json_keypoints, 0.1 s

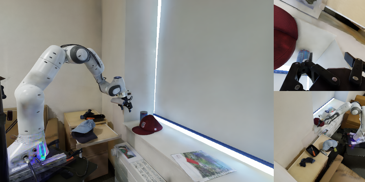R 719 -148 189, 41 0 -91, 12 99 5, 88. Camera -386 -825 539, 88 46 -12, 46 -89 3
{"arm": {"points": [669.4, -148.1, 297.9, 712.4, -201.7, 185.6, 725.3, -94.3, 191.5]}}

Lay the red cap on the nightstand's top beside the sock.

{"arm": {"points": [636.6, -249.3, 321.3, 683.4, -307.3, 212.5, 703.2, -200.3, 218.7]}}
